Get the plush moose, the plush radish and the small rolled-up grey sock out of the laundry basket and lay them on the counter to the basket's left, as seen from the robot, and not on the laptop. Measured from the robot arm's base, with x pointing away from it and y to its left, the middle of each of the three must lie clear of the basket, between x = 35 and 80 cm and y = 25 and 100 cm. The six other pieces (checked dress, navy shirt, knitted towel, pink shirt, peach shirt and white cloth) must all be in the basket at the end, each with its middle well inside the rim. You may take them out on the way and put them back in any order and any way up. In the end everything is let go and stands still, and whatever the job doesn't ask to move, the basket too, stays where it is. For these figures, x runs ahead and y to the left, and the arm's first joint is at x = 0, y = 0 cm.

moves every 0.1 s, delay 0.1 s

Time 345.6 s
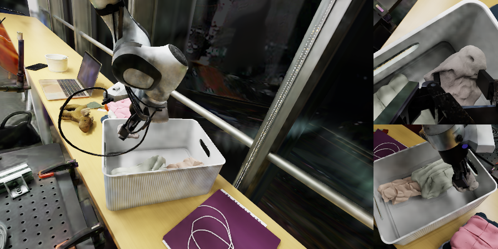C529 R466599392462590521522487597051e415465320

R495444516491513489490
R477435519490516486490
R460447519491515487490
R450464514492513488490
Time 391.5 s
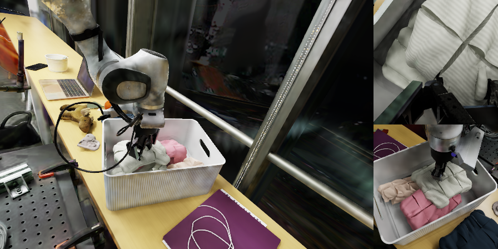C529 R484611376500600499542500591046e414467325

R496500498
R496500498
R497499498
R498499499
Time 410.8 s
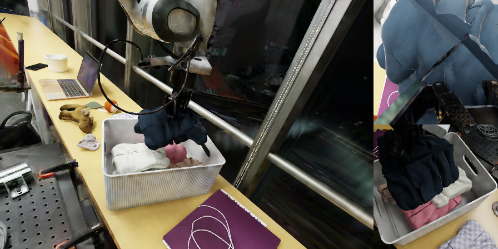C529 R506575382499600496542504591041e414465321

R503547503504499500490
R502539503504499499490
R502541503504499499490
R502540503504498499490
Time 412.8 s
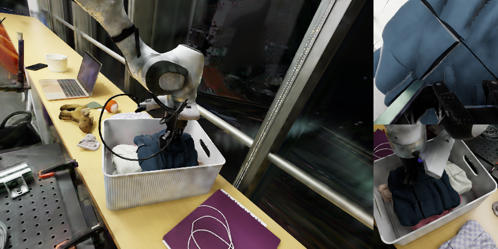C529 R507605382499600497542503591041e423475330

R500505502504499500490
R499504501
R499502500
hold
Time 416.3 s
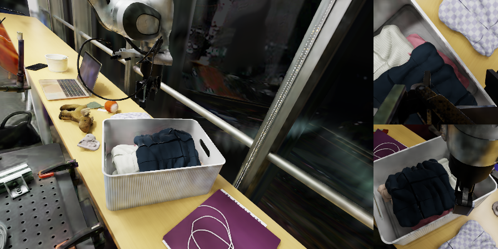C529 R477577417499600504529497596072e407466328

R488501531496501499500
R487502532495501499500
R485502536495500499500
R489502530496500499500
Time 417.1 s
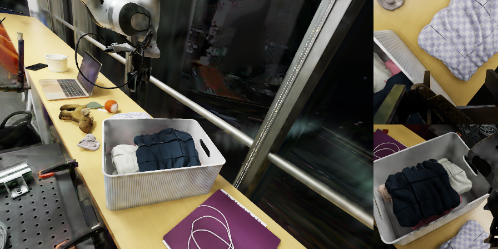C529 R464579437498600503525497597072e407472338

R499524526496500498500
R504527521496500498500
R508529518496501498500
R509528516497501498500
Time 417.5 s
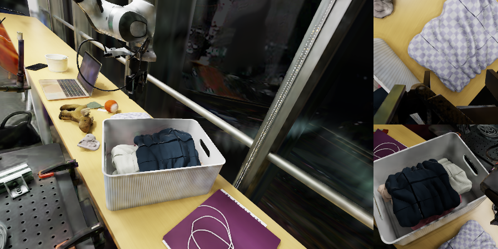C529 R462586443498600502523499597072e408477344

R508524515498501498500
R509520513498501498500
R509516511
R510513509499501497500
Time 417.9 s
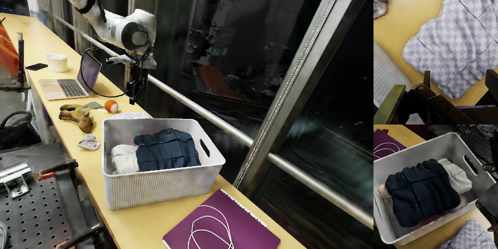C529 R462593445497600501522500597072e410482347

R510512508499501497500
R510512507499501497500
R510512507
R510511506
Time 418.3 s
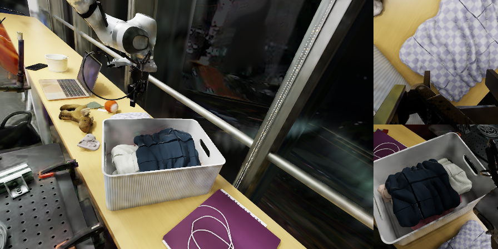C529 R462596446497600501522500597072e410484349

R509509505
R509506505
R509504504
R509502504
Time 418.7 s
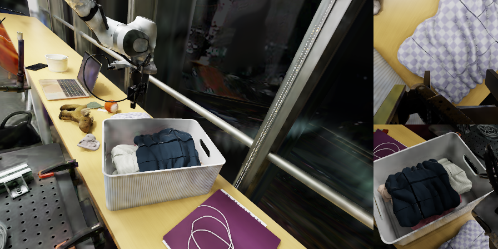C529 R463597447497600501522500597072e411485349

R508502504
R508503503
R507503503
R505503502
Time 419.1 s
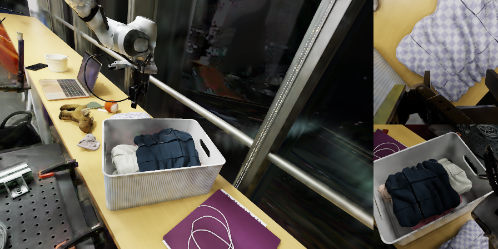C529 R464597447499600500522500597072e411485350

R503502501
hold
hold
R500498499
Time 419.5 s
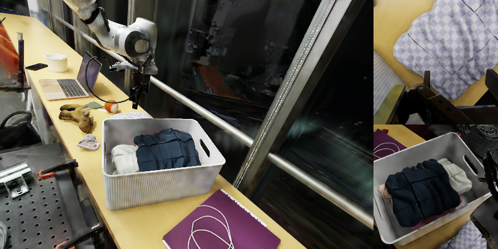C529 R465598448500600500523500597072e411487351

R500498498
R499499498
R499499498
R498499498
R498499498
R498499498
R500511498499500500507
R501522499500500501507
R503536500500501501500
R505547503
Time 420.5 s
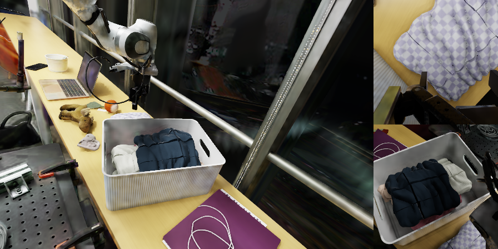C529 R465601447500600498523502597079e412489352

R507551507502502500500
R507553510502502500500
R507551511503502500500
R507546512503502500500
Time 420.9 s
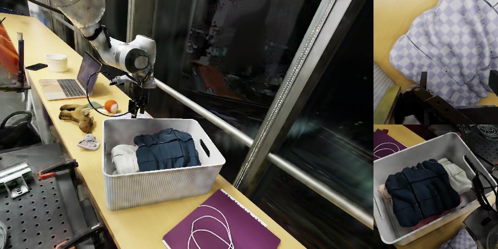C529 R466616446500600497524503597079e414495355

R506531511503502500500
R505526511503502500500
R505521510504502500500
R504517510504501500500
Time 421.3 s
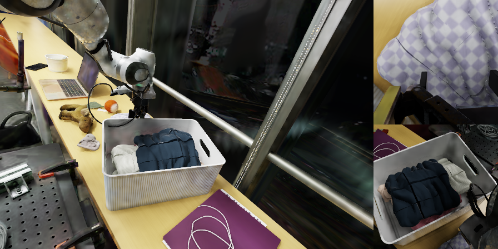C529 R466625447500600497525503597079e415501358

R503518509504501500500
R503517508503501500500
R503516508503501500500
R503513508503501500500
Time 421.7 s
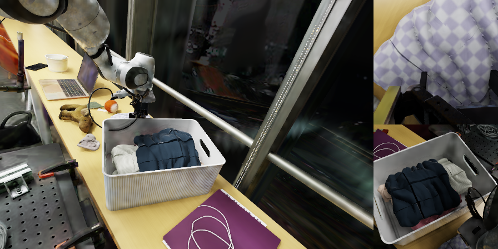C529 R466629447500600497525503597079e415504359

R503512508504501500500
R503512508504501500500
R502512507503501501500
R502513507503501501500
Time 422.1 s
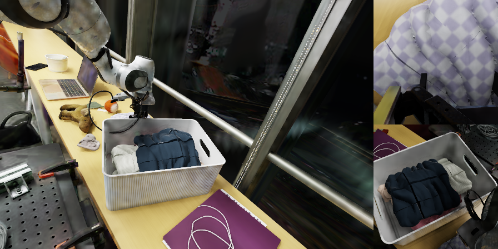C529 R467632447500600497525503597079e416506359

R502511507503501501500
R502508507503501501500
R503506507504501501500
R503504507504501501500
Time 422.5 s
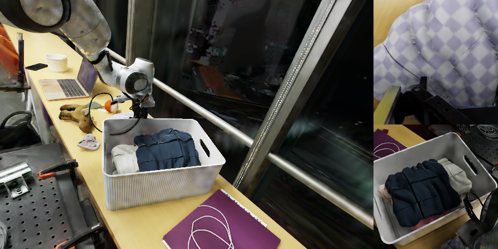C529 R467634447500600497525503597079e416507360

R502503507504501501500
R502503507503501501500
R502503505
R502503503
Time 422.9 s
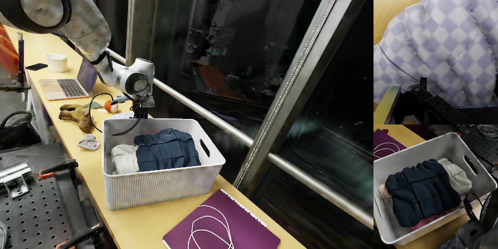C529 R467634448500600498526501597079e416508360

R501502502
hold
hold
R498499501
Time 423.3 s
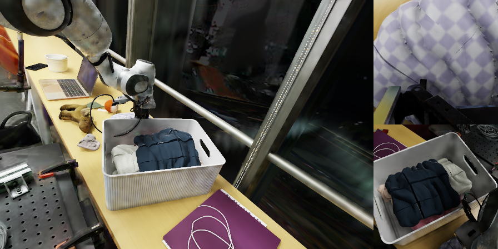C529 R468635449500600499527501596079e416509360

R498499501
R498499500
hold
hold
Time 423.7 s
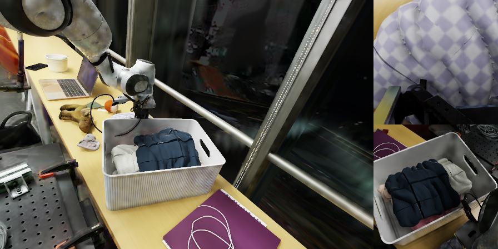C529 R467635449500600500526500597079e416509360

hold
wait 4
R499500499500500500460
R499500499500500500460
R500500499500500500460
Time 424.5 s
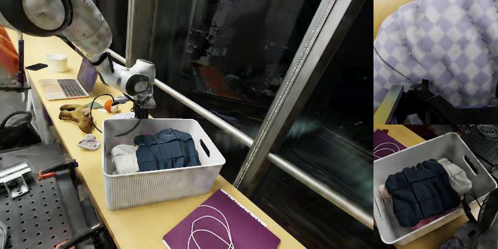C529 R467635449500600500526500597065e417509360

R500500499500500500460
R500500499500500500460
R500500499500500500460
R499500498500500500461
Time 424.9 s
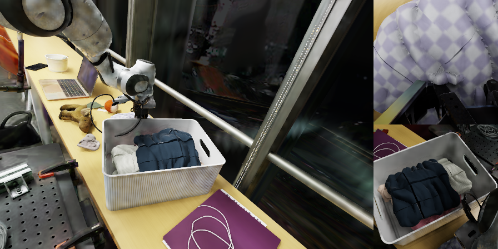C529 R467635449500600500526500597039e417509360

R499500498500500500461
R499500498500500500461
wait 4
R499491498
R499482498
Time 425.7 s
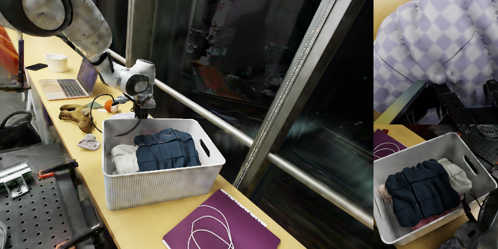C529 R467635449500600500526500597038e416508360

R500472499
R500464500
R499454499
R498447497
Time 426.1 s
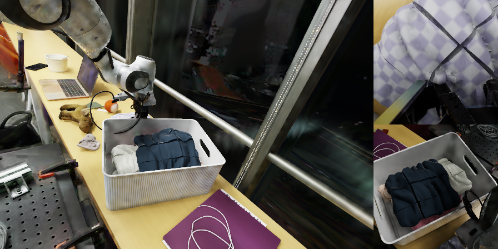C529 R468628450500600501526499597038e416504358

R496433495498502500490
R494423493498502500490
R494439493498502500490
R494459493498502500490
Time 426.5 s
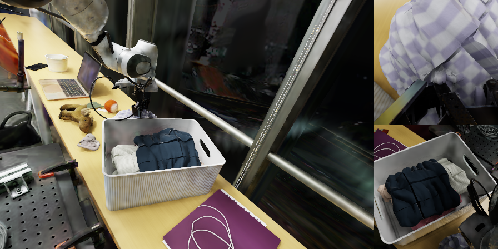C529 R468611450500600502526498597038e414496355

R495480493498502500490
R496493495498502500490
R497498497498502500490
R498496500
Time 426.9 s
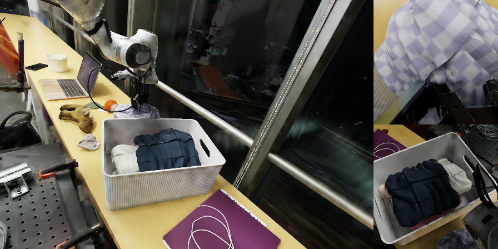C529 R466607448499600501526499597038e413491353

R500494501
R501494501
R502494501
R502495502
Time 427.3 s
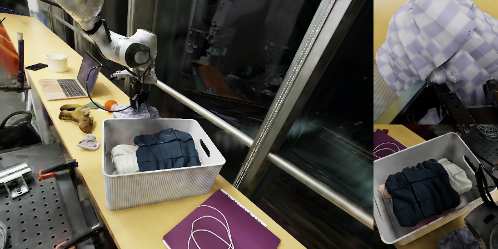C529 R466606448499600500527500596038e412491353

R502498502
R501500502
hold
R501502501
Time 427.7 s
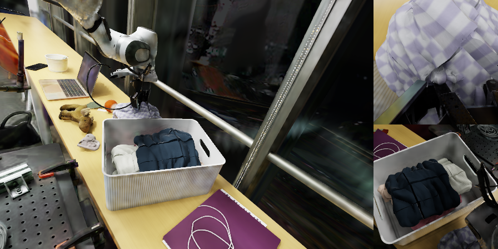C529 R466605448500600500528500596038e412490353

R501502501
R501502501
R501502501
R500502501
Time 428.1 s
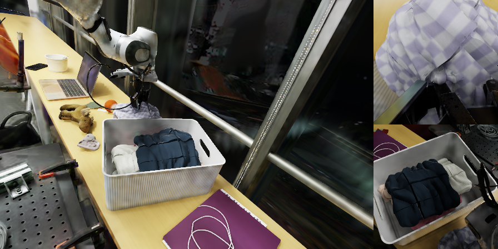C529 R466605448500600500528500596038e412490353

R500502501
R500502501
R500502501
R499478500500501500490
R497454499
R496432495500503500490
R494416491500503500490
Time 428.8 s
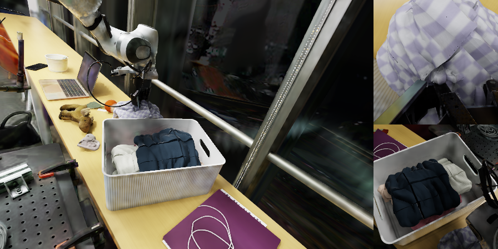C529 R466599449500600500528500596038e411488351

R495413478500504500490
R498417467500504500490
R502438456500504500490
R504457448499504500490
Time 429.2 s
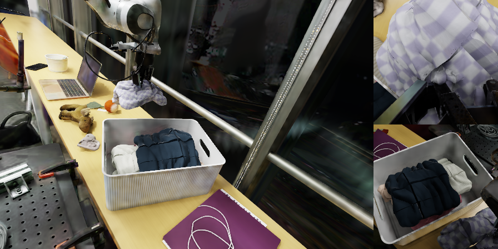C529 R467573445500600500532499595038e408478344

R504472445499503501490
R501484455
R503490454500501501490
R505494451
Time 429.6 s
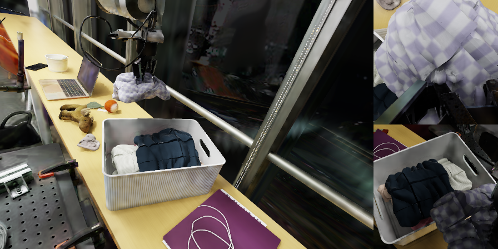C529 R470566434500600499536501593038e406470336

R508495446501500500490
R506495455
R507495455
R507496454503498499490
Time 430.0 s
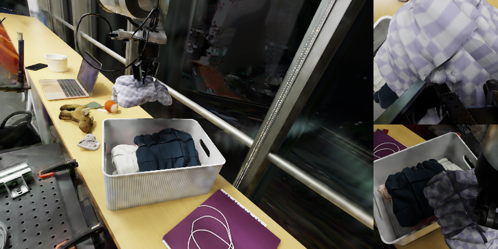C529 R473566421498600498539503592038e405466330

R509498450503498499490
R507498458503498498490
R508498457503498498490
R508497456503498498490
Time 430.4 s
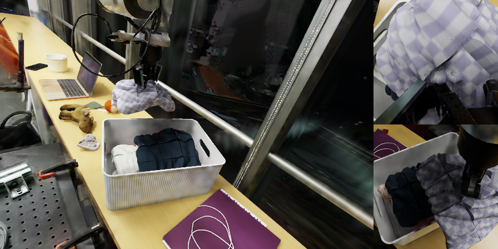C529 R477566410498600498540503591038e404462324

R510498451502498498490
R508498459502498498490
R508497457502498498490
R509497456502498497490
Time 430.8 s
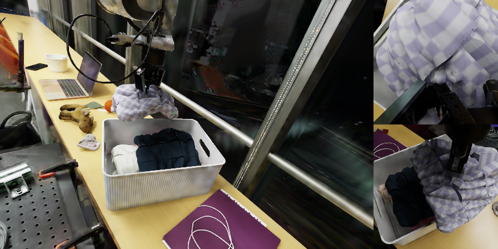C529 R480566398497600498542503591038e403459318

R510498451502498497490
R508498459502497497490
R509502459502497497490
R511507458502498497490
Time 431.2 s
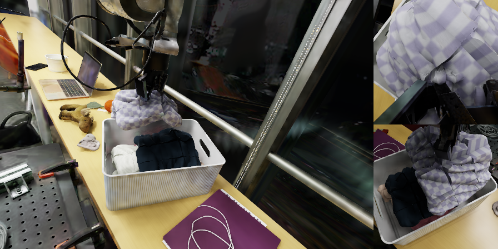C529 R484566387497600498544503590038e402458314

R514512455502498496490
R510509464502498496490
R508519476502497497490
R506529488501497497490
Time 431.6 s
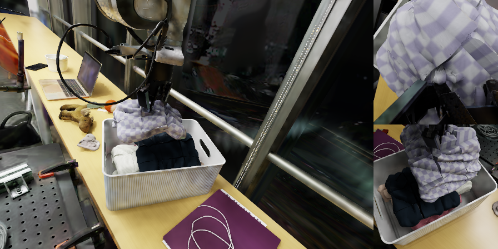C529 R488570377497600499545502589038e402457311

R507540495501498497490
R507536498501498497490
R508541500501498498490
R508541502502498498490
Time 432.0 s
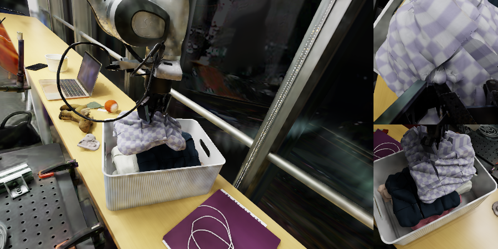C529 R489579376498600498546503589038e405459314

R507540502502498498490
R505531501502497498490
R504527501502497498490
R502523501503497498490
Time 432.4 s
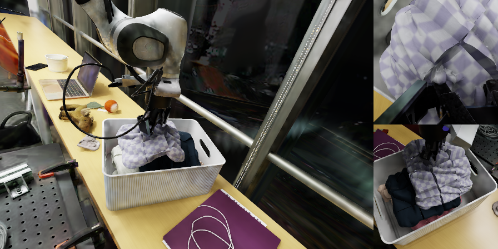C529 R491590376498600498546503589038e408462319

R501520501503497499490
R500517500503497499490
R500515500502497499490
R500514500502497498490
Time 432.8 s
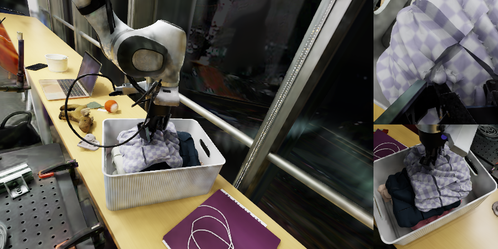C529 R491594376498600498547503588038e410463321

R500513501502497498490
R499513501503497498490
R499513501503497499490
R499512501503497499490
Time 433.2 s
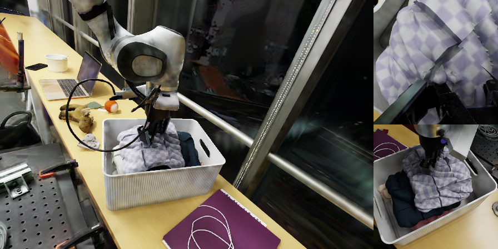C529 R491597376499600498547503588038e411464322

R499509500502497499490
R499506500502497499490
R499504501503497499490
R500503501503497498490
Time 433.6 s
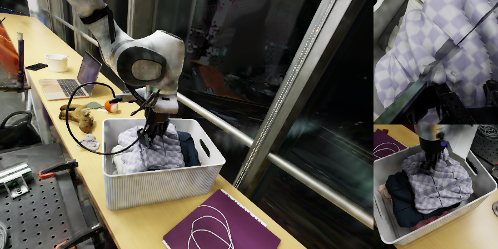C529 R491599376498600498547503588038e412465323

R500503501503497498490
R499503500502497498490
R498502499502497499490
R498501499
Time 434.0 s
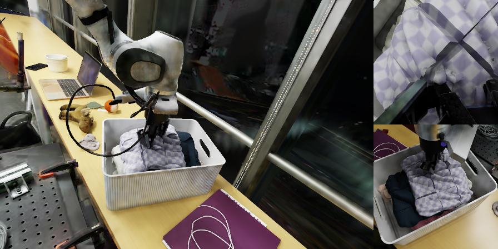C529 R491600377500600499545501589038e412465323

hold
R499498499
R499497499
R499497499
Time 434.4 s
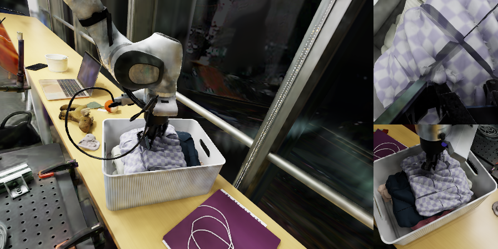C529 R491600377500600500544500590038e412465322

R499497499
R498497499500500500537
R498496499500500500537
R499497499500500500537
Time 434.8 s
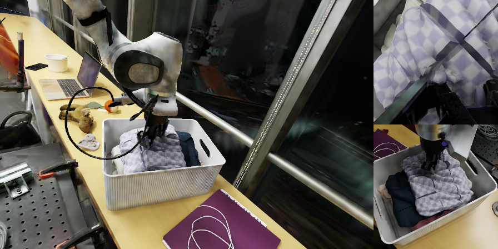C529 R491600377500600500544500590046e412465322

R499497500500500500528
R499491499499500501519
R499485499499500501509
R498469498
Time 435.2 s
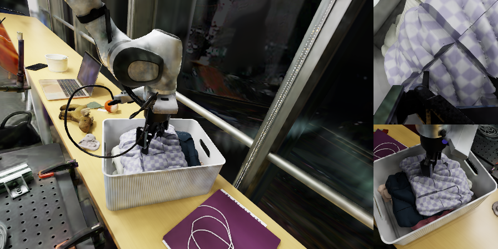C529 R491597377501600501544498590075e411463320

R497454497
R493439493
R489428488
R481428481497501500500
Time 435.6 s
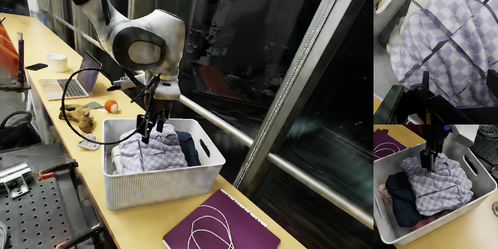C529 R490583377500600503542498591075e405459314

R474432475497502500500
R472448475497503500500
R472462476496503500500
R480480482496503500500
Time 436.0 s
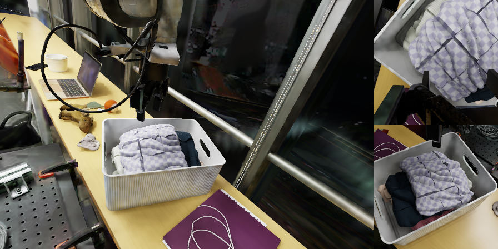C529 R484564372500600503542497591075e396454303

R488493489496503500500
R494501493496503501500
R497504496496503501500
R499504497496503501500
